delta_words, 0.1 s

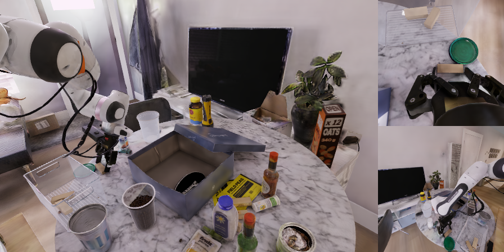R -426 569 721, -35 87 -35, -71 1 71, 87. Camera 578, -3 47 88, 100 7 0

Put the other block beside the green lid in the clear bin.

R up 1 tipaway 0 close 4
